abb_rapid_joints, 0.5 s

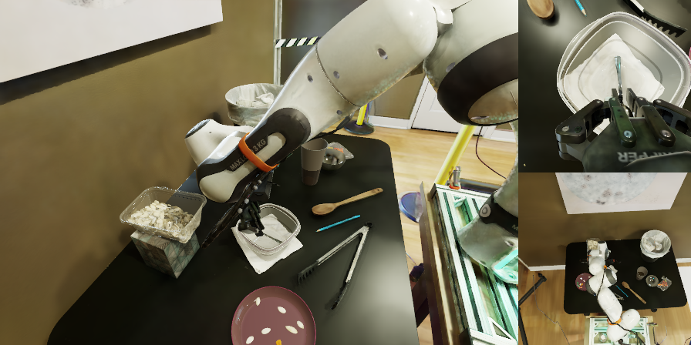R joints 39 53 -31 -92 26 114 -17, 564 122 64, -36 -10 -93, -25 97 -1, 20. Camera 364 560 628, 33 -73 -60, -92 -39 -3
MoveAbsJ [38.8,53.2,-31.2,-92.2,25.9,114.3,-17.4], vmax, fine, tool0;
g_MoveTo 20.4;

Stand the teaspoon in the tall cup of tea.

MoveAbsJ [38.8,53.4,-31.3,-91.8,26.0,114.2,-17.4], vmax, fine, tool0;
g_MoveTo 18.6;
